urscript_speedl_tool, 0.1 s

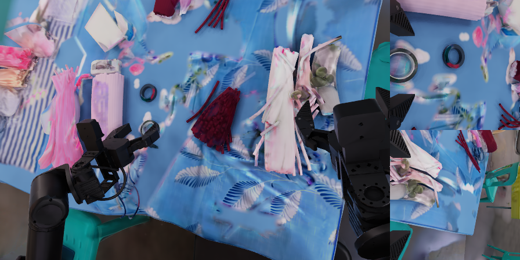R 47 565 179, -7 59 81, 100 1 8, 108. L -466 681 193, 5 77 64, 100 0 -8, 91. Camera 720, -39 89 22, 92 40 0

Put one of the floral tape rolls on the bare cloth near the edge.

speedl(in_tool([0.000, 0.000, 0.000, 0.00, 0.00, 0.00]), a=5) # right
rq_move(0) # right
speedl(in_tool([0.001, 0.004, 0.001, 0.00, 0.00, 0.00]), a=5) # left
rq_move(43) # left
